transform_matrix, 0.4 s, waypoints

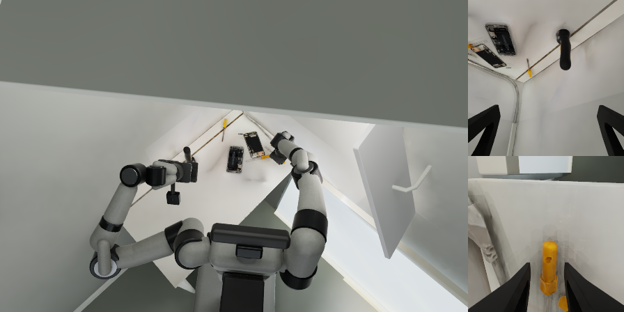R 518 -153 26, 17 -16 -97, -77 59 -23, 30. L 274 247 319, 54 -4 -84, 1 100 -4, 89. Camera -149 34 1245, 47 3 -88, 10 -99 2
right matrix: -0.614 -0.771 0.171 0.518 -0.789 0.594 -0.157 -0.153 0.019 -0.231 -0.973 0.026; gripper: 0.030
left matrix: -0.840 0.007 0.543 0.274 -0.018 0.999 -0.041 0.247 -0.542 -0.044 -0.839 0.319; gripper: 0.089

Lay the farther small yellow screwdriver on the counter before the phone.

right matrix: -0.612 -0.771 0.175 0.518 -0.791 0.593 -0.152 -0.151 0.013 -0.231 -0.973 0.019; gripper: 0.029
